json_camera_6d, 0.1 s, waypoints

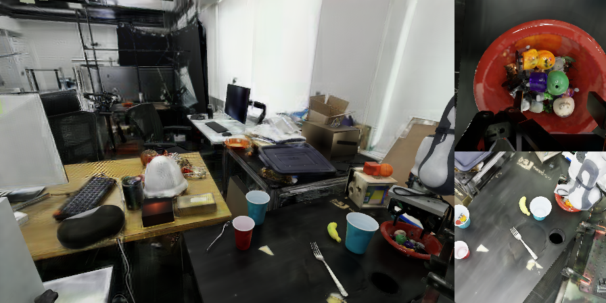R 627 274 764, 0 93 36, -56 -30 77, 75. Camera 605, 0 -93 -36
{"arm": {"position": [0.627, 0.274, 0.764], "rotation": [-0.826, 0.202, -0.526, -0.563, -0.297, 0.771], "gripper": 0.075}}

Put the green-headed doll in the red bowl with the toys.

{"arm": {"position": [0.625, 0.209, 0.734], "rotation": [-0.829, 0.199, -0.522, -0.559, -0.303, 0.772], "gripper": 0.075}}
